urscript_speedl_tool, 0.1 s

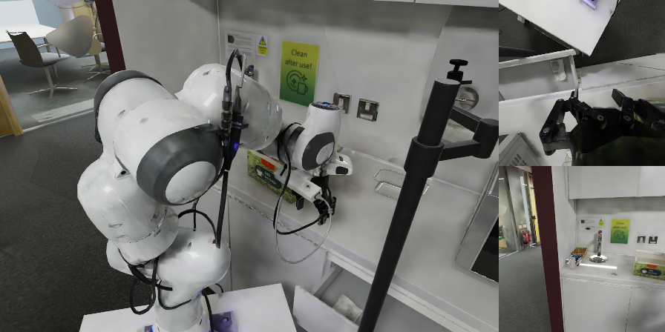R 175 613 723, 0 100 2, -62 -1 79, 80. Camera 717, 0 52 85, 100 0 0

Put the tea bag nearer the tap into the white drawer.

speedl(in_tool([0.021, 0.271, -0.020, 0.00, -0.01, 0.30]), a=5)
rq_move(22)
